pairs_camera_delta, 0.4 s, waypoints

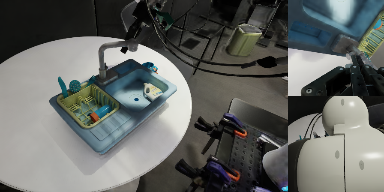R -71 -170 651, -52 83 21, -3 22 -97, 0. Camera 547, 10 -71 -70

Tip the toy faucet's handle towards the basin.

position x=-59 y=-13 z=+8 rotation rx=-3.1 ry=-3.5 rz=+1.9 grip=+1
